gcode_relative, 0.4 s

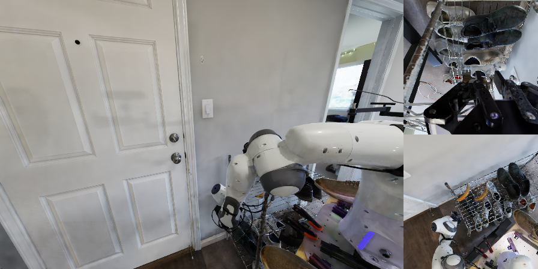R 462 41 -268, -17 -51 -84, 95 -31 0, 26. Camera 52 611 516, 80 -54 -27, -57 -82 -4

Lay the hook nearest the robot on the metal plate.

G91 G1 X0.1 Y0.3 Z0.2 A0.0 B0.0 C0.1 S23.0
